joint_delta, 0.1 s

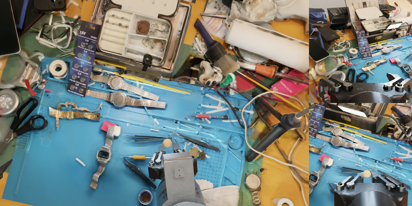R joints 22 55 -82 118 120 -11 59, 428 -5 58, 46 22 -86, 44 -90 0, 18. L joints 108 -79 -73 -135 -14 34 45, 306 324 124, 79 -24 -57, -29 -96 0, 103. Camera 355 0 770, 21 7 -98, 34 -94 0

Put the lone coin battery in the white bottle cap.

R505477476543454474468492
